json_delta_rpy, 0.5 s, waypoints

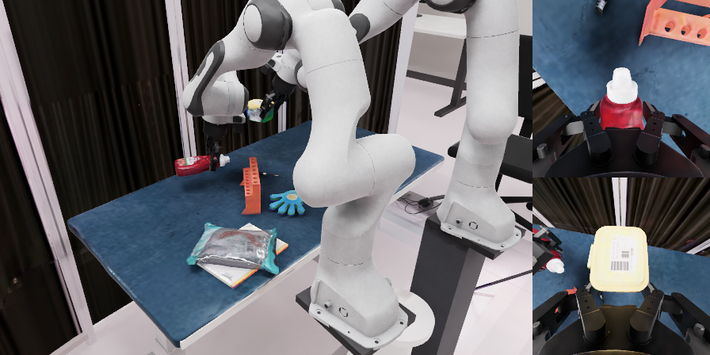R 615 -11 211, 44 16 -88, 31 -95 -1, 65. L 629 220 84, 9 15 -98, -93 38 -3, 62. Camera -463 809 735, 69 -52 -50, -60 -80 0

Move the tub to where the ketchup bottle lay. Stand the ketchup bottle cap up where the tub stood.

{"right": {"position": {"x": -63.1, "y": -78.2, "z": 15.5}, "rotation": {"roll": -0.9, "pitch": 1.4, "yaw": -12.8}, "grip": 0.30}, "left": {"position": {"x": 3.0, "y": -21.5, "z": 54.8}, "rotation": {"roll": -16.4, "pitch": -0.6, "yaw": 3.8}, "grip": 0.26}}
